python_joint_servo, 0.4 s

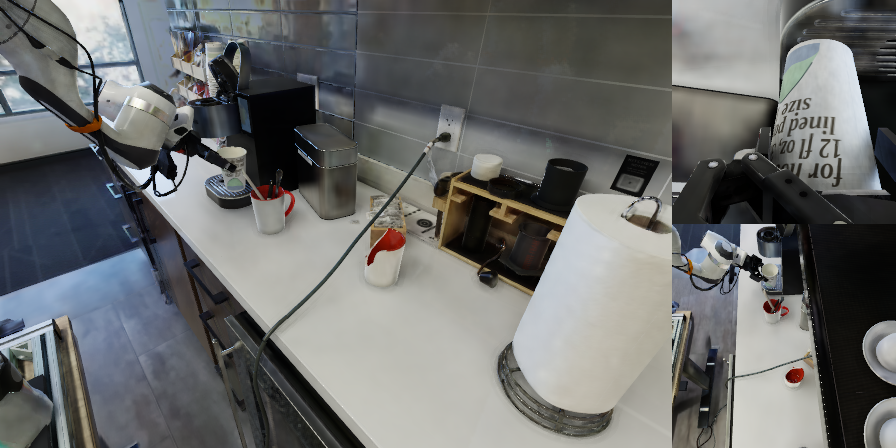R joints 57 14 -25 -122 -80 160 104, 585 350 138, 74 0 -68, -2 100 -2, 77. Camera 249 -579 530, 53 66 -54, 78 -62 0
arm.servo_j([0.996, 0.236, -0.443, -2.128, -1.398, 2.800, 1.811])
arm.gripper.move(0.077)

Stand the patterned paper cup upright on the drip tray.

arm.servo_j([0.998, 0.308, -0.437, -2.070, -1.418, 2.819, 1.860])
arm.gripper.move(0.076)
